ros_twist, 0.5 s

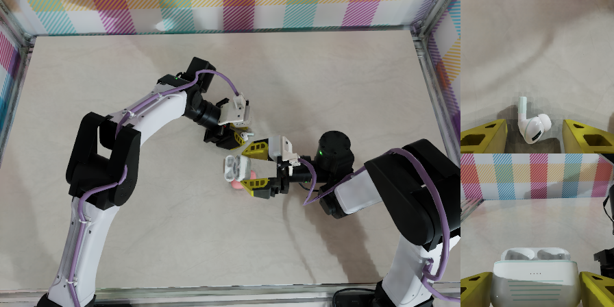R 287 -38 106, 8 99 -7, 100 -8 -1, 60. L 418 -37 14, -15 -74 -65, -98 18 2, 39. Camera -6 2 812, 42 -1 -91, -3 -100 -1

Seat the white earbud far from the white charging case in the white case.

right_twist: {linear: {x: 0.000, y: 0.000, z: 0.000}, angular: {x: 0.00, y: 0.00, z: 0.00}}
right_gripper: {position: 0.019}
left_twist: {linear: {x: 0.001, y: -0.002, z: 0.001}, angular: {x: 0.02, y: 0.01, z: -0.01}}
left_gripper: {position: 0.033}
